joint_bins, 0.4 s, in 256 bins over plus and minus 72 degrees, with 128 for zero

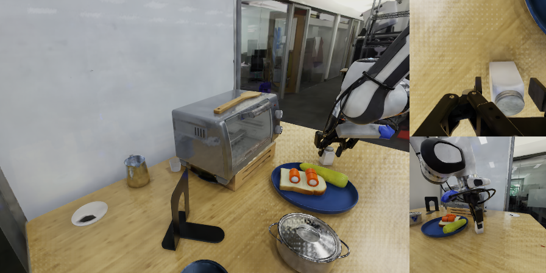R joints -8 12 -19 -144 2 167 21, 454 -255 45, 14 -16 -98, 76 65 1, 60. Camera 307 530 422, 66 -63 -41, -70 -71 -3

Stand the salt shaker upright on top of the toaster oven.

128 128 128 128 128 128 128 174
